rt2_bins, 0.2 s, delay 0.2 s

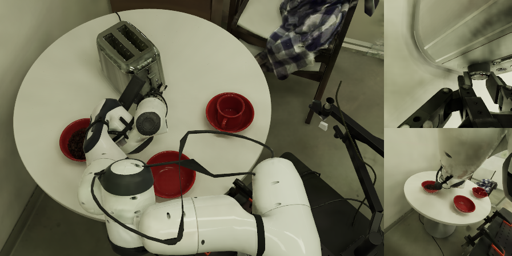R 642 -160 46, 57 -51 -64, 3 -77 64, 26. Camera -110 361 1295, 39 -35 -85, -68 -73 -1

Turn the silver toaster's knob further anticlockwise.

0 128 128 128 128 129 128 69
